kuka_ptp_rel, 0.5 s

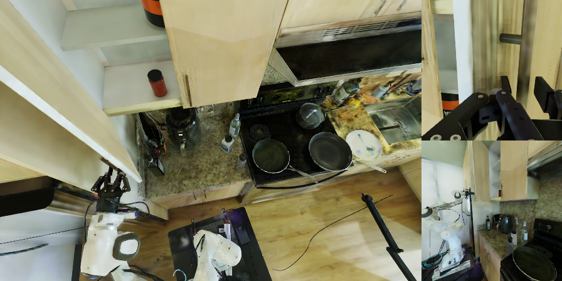R joints -40 -76 45 -119 12 145 32, 393 293 724, 96 -29 -1, 29 96 0, 32. Camera 54 12 1446, 42 -13 -90, -31 -95 0

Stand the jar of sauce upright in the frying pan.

PTP_REL {A1 8.40, A2 -6.01, A3 -5.03, A4 -3.40, A5 -0.26, A6 -6.68, A7 -3.30}
GRIP(31.8)
